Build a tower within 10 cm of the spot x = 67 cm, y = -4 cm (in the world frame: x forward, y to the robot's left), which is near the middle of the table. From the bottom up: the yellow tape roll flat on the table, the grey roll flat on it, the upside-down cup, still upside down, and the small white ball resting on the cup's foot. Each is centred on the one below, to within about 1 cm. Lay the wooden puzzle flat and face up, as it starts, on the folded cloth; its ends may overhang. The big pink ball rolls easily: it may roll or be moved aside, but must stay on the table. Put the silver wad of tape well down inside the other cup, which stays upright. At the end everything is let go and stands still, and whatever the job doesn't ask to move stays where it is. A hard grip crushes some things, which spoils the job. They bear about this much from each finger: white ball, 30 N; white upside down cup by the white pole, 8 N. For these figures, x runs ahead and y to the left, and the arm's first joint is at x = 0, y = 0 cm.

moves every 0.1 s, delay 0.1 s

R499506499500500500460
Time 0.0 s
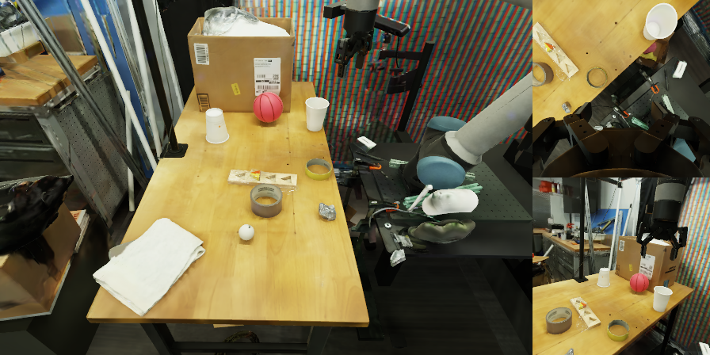C542 R559584449501600500569499572085

R498512498500500500460
R495529495500500500460
R493545493
R490565489500500500460
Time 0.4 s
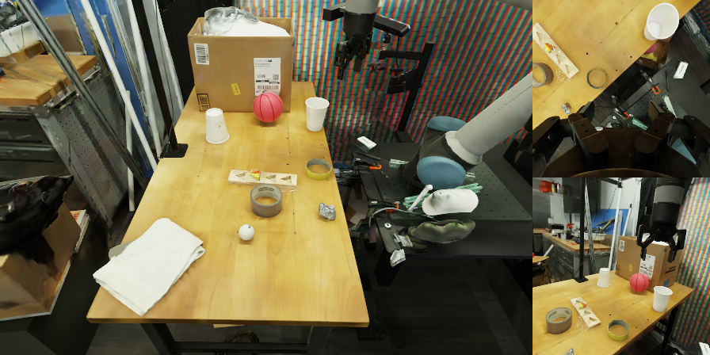C542 R558588448501600500569499572063

R487581487500499500471
R485593485500499500486
R484601483500499500489
R484604482500499500492
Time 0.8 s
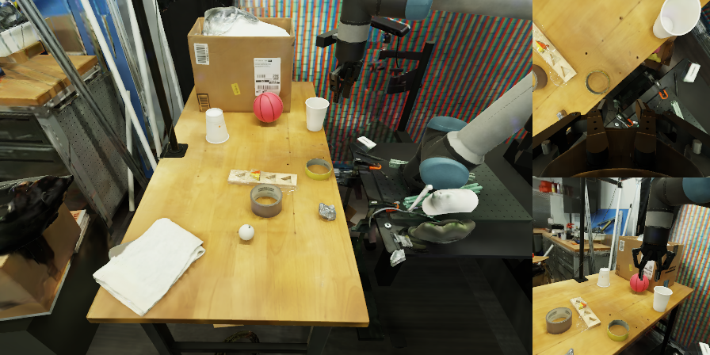C542 R555607445500600500569500573036

R485606482
R486599483
R488591484
R492573487
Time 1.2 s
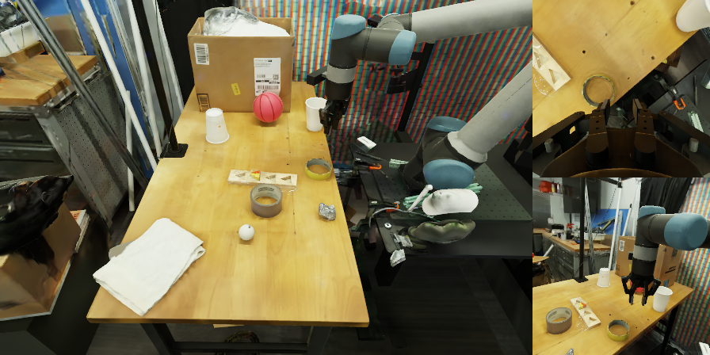C542 R550631442500600501568500573034

R495556490
R498537493
R500523495
R501514497
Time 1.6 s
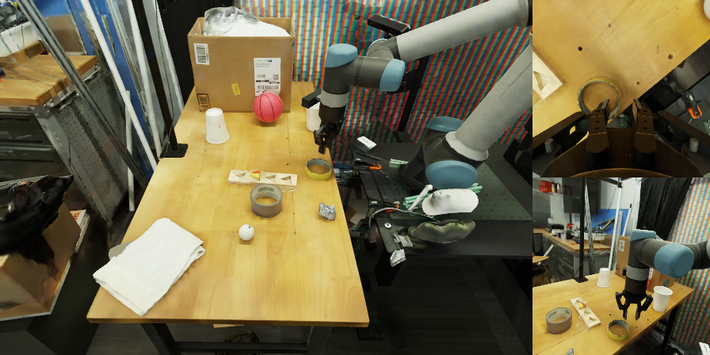C542 R548643440500600501568500573034

R502508498
R502505498
R502502499
hold
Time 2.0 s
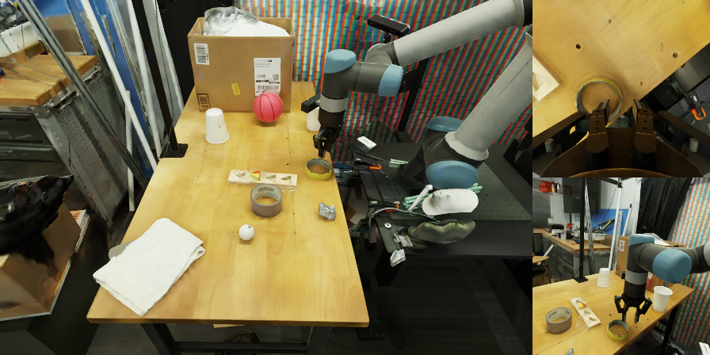C542 R549645439500600500568499573034

hold
hold
R500498500
R499498500
R499498501
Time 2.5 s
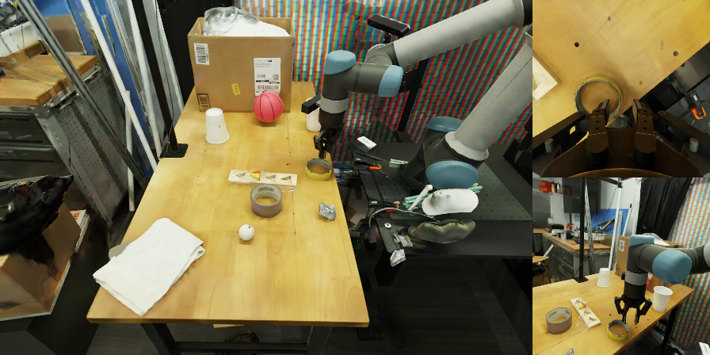C542 R549646439501600500568499573034

R499498501
R499498501
R499498501
hold
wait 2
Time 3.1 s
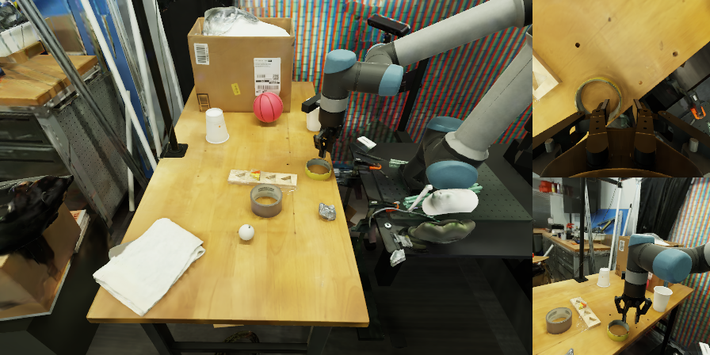C542 R549645439500600500568499573034

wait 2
R500504499
R500508499
R500512499
R501516498
R501514498
R502515498
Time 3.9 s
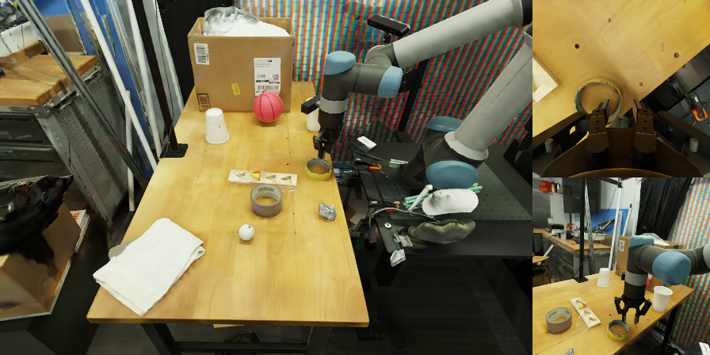C542 R548647439500600500568500573034

R502516497
R502514497
R502515497499499500500
R502516498
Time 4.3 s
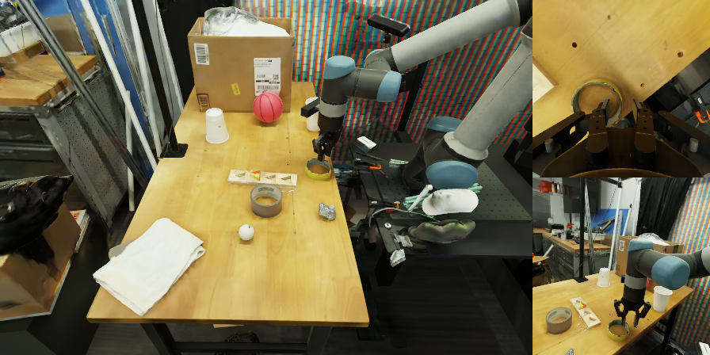C542 R548649439500600500568500573034

R502514498
R502515498
R502515498
R502513499
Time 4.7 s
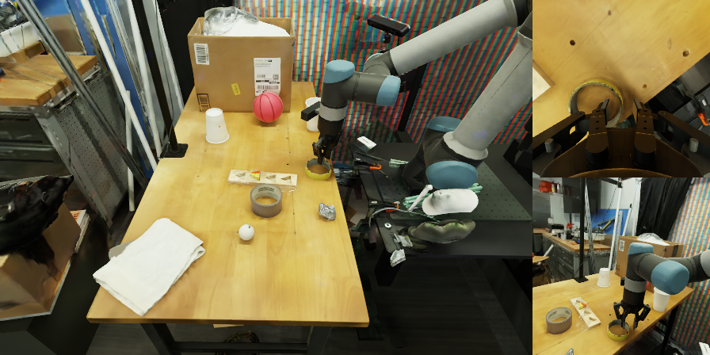C542 R548652439499600500568501574034

R502510499
R502507499
R501505499
R501504499
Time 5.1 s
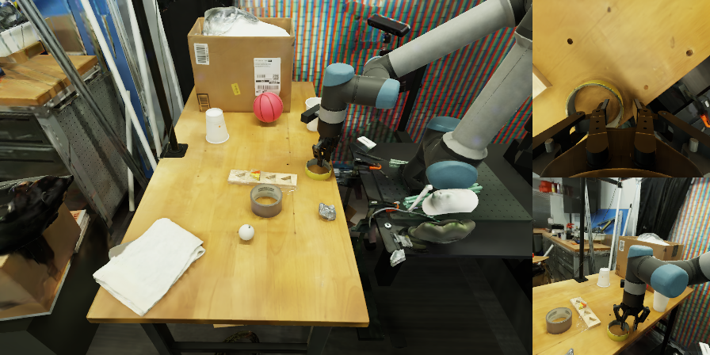C542 R548654439499600500568501574034

R501504499
R501503499
R501502499
hold
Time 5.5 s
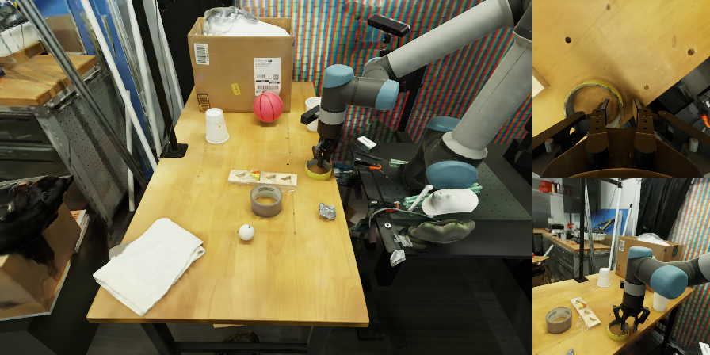C542 R549655438500600500568500574034

hold
hold
R500499500500500500466
R500499500500501500466
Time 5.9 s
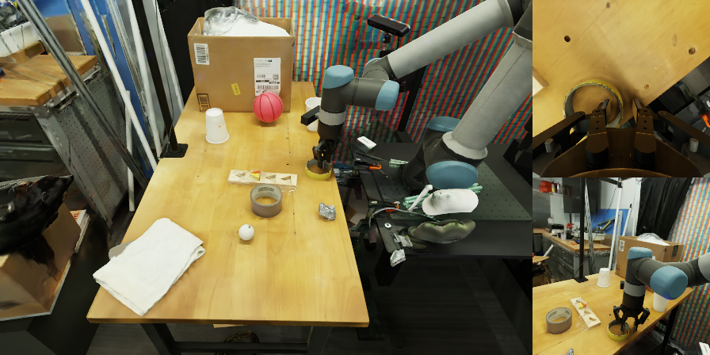C542 R549655438500600500568500574034

R500499500500501500466
hold
R500499500500500500474
R500499500500500500488
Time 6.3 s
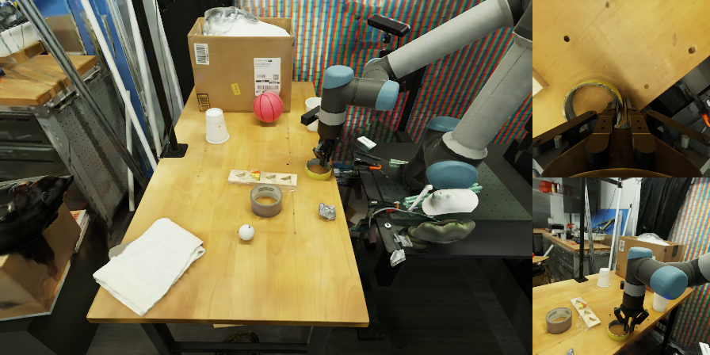C542 R549655438500600499568500573005

R499499501501500500495
R499499501501500500495
R499499501501500501495
hold
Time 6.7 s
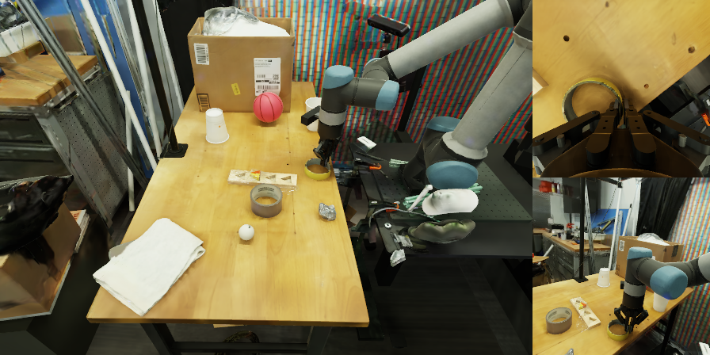C542 R549655438500600500568500573005

hold
hold
hold
hold
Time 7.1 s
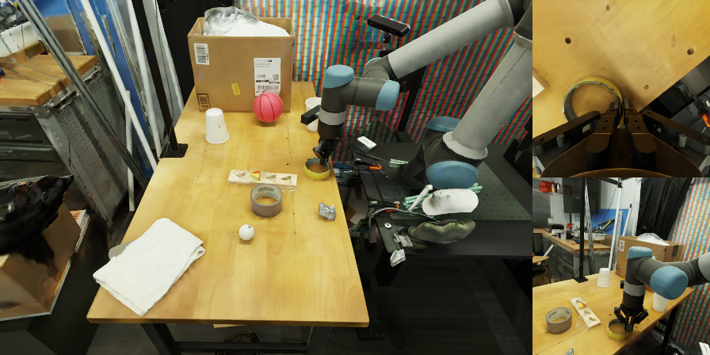C542 R549655439499600500568500573005

R501495500
R501488500
R497471502
R493455504
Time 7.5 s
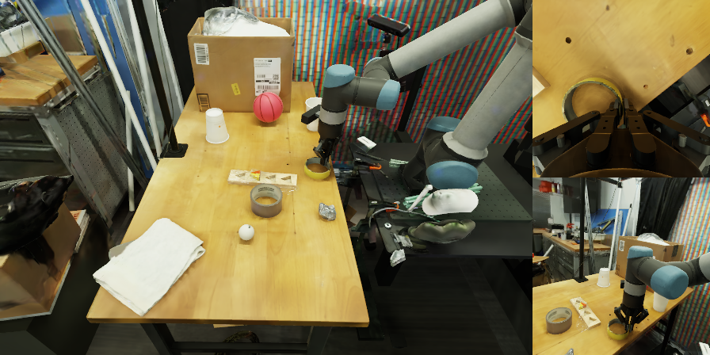C542 R549653438499600500568500573005

R482445511
R471440518
R455451529
R441463537
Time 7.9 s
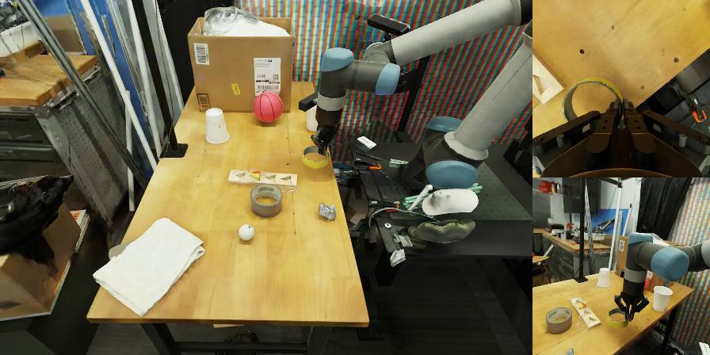C542 R544641441499600500568500573005

R429484545
R421501550
R416517553
R414527555
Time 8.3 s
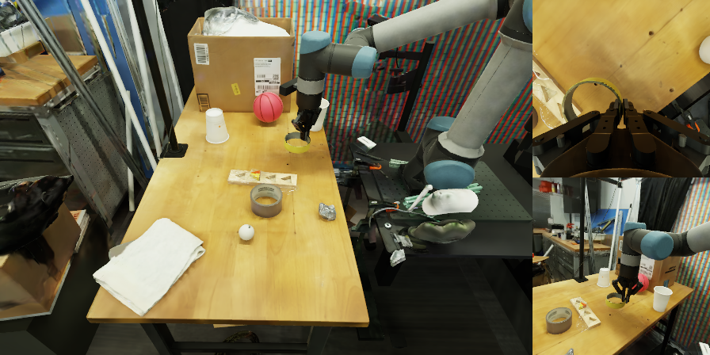C542 R527637452499600501568500573005

R416535554
R419541552
R432542544
R444541536
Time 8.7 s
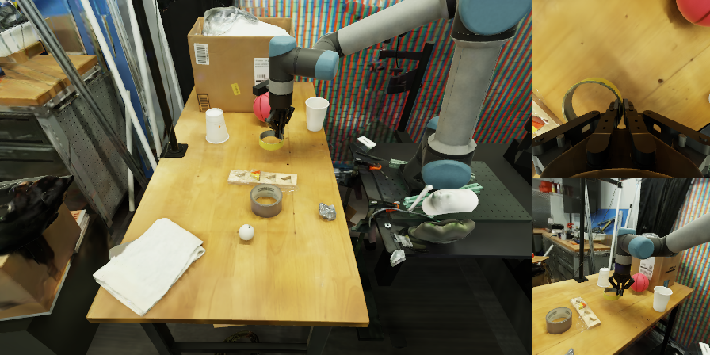C542 R507645464499600501568500573005

R461536525
R475530517
R485521510
R492514506
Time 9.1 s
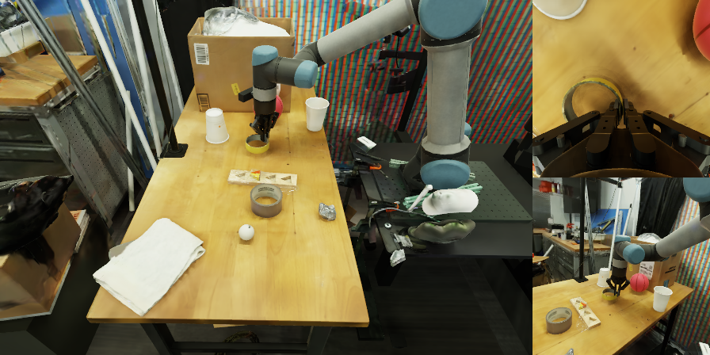C542 R499653469499600501568500573005

R495508504
R497505503
R498503502
R499502502
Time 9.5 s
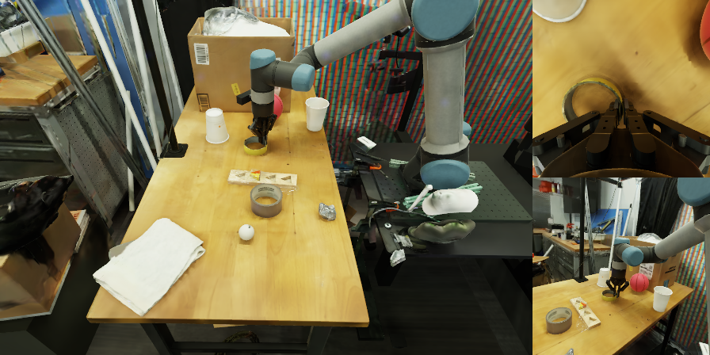C542 R498655470499600501568500573005

R499502502
R499501502
hold
hold
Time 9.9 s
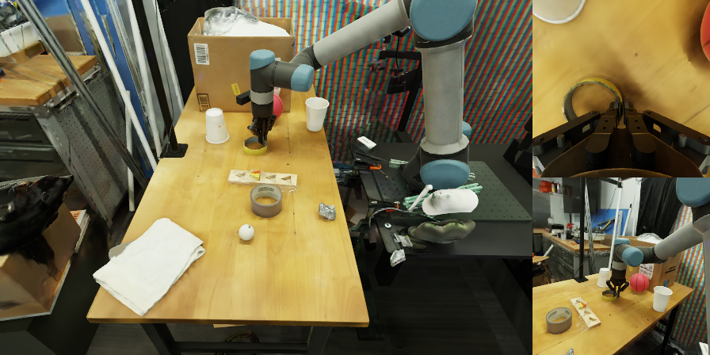C542 R497655471500600500568500573005

hold
hold
hold
R501500499499500499529
R501500499500500499529
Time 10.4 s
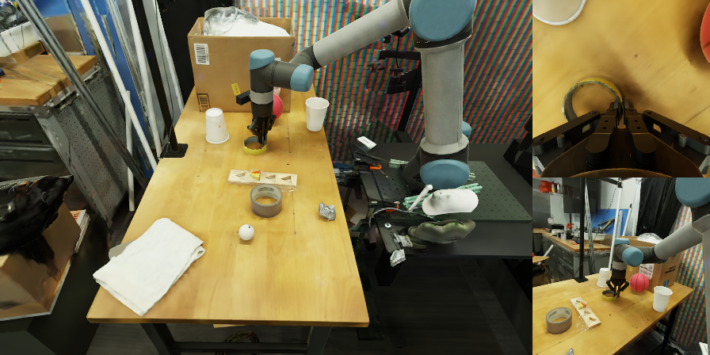C542 R497655471500600500568500573005

R501499499500500499529
R500499499500500500529
R500500500500500500524
R500500500500500500509
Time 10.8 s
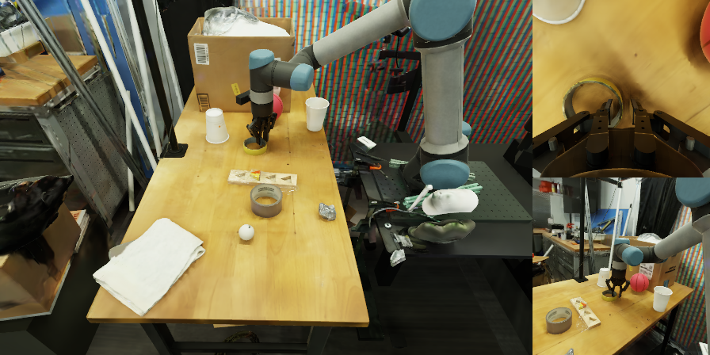C542 R497655471500600500568500573034

R500493499
R500486499
R499465492
R499447486
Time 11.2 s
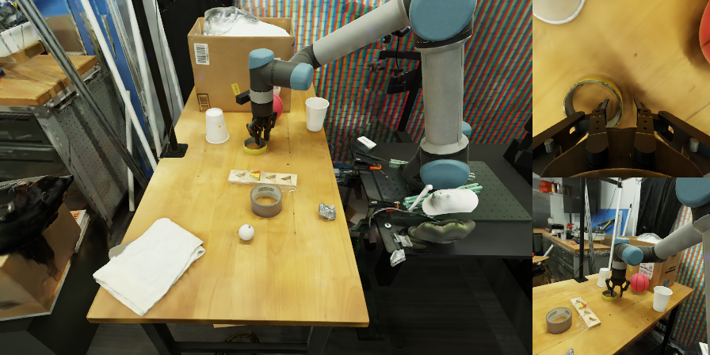C542 R498653470501600500568500573034

R498436465
R497430447
R497440424
R496451407
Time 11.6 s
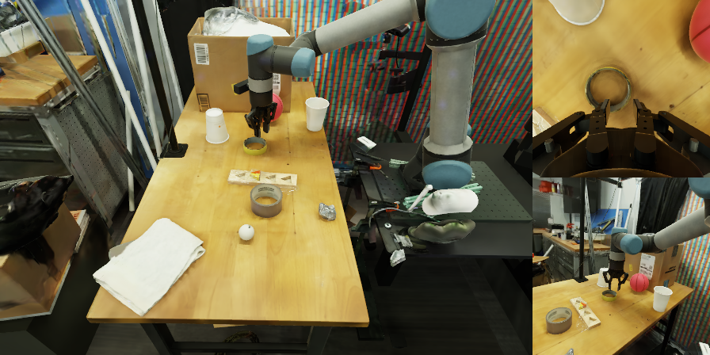C542 R497641464501600500568500573034

R496468395
R496481388
R496492385
R497499383
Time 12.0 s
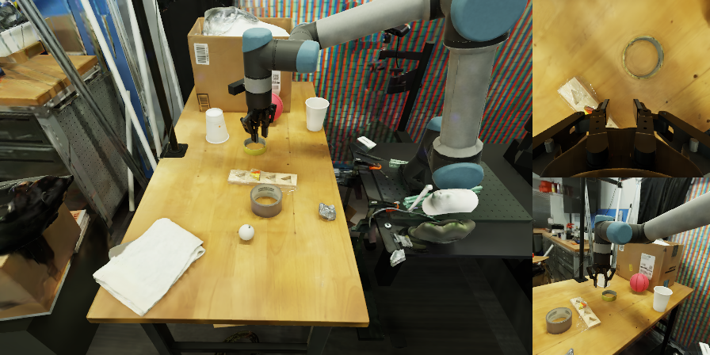C542 R495632436501600500568500573034

R497506382
R497511382
R497516389
R496519396
